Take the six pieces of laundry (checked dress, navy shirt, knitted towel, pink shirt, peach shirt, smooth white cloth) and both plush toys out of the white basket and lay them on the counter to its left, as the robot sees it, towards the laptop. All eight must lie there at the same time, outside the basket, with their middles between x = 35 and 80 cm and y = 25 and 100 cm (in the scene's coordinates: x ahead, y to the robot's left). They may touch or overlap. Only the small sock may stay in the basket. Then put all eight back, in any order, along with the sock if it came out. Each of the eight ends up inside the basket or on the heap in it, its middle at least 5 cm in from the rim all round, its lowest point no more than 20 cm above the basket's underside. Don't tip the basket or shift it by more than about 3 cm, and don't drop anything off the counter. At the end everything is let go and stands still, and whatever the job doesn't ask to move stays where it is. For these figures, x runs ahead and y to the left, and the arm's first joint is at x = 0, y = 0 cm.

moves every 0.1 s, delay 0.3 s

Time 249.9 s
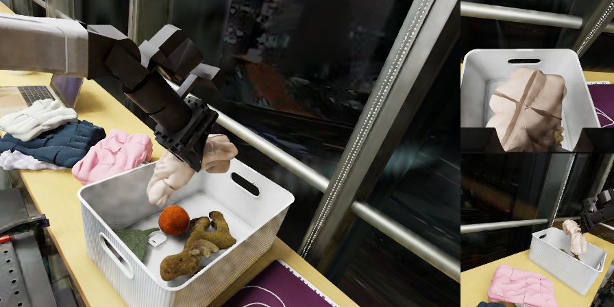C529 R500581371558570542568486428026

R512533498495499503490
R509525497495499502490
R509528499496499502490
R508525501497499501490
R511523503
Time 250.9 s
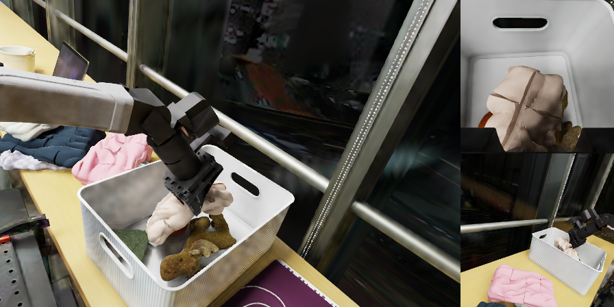C529 R503608370548581534569489428026

R516501507502498494490
R515501506502498494490
R514502506501498494490
R514504506501498494490
R513504506501498495490
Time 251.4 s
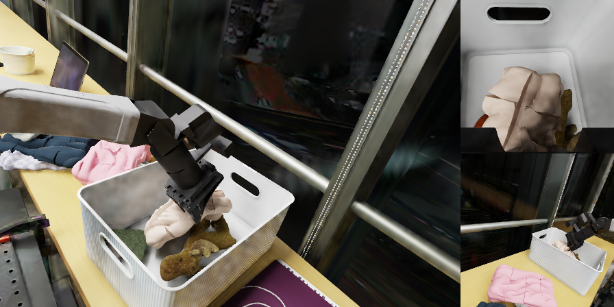C529 R504612371548581533569489429026

R512502505501498495490
R510500504501498495490
R510499504501498495490
R509499504501498495490
R509499503500498496490
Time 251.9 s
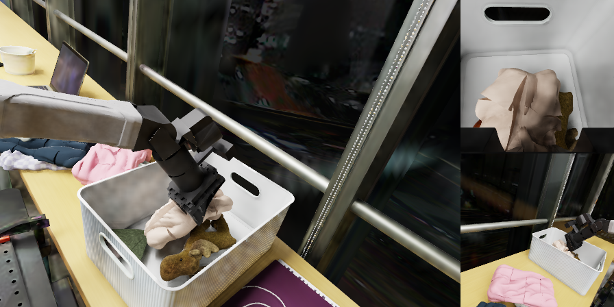C529 R505614372549581534569488428026

R507500502500499496490
R505501501
R504500501
R502501500
R500502499
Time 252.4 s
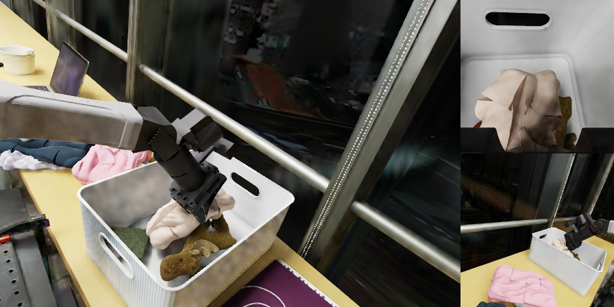C529 R507613373551578535570487429026

R499502499
R499502499
R499502499
R498502499
R498502499
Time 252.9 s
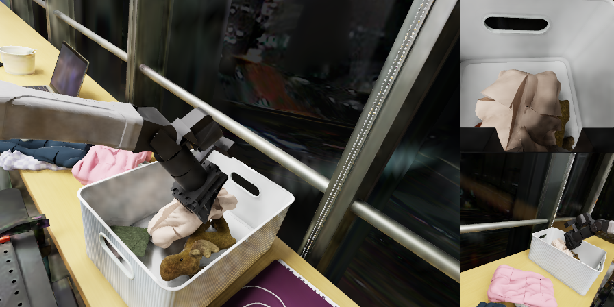C529 R508613373552578535569486429026

R498502499
R498501500
hold
R499499500500500501534
R499499500500500501534
R499499500500499501531
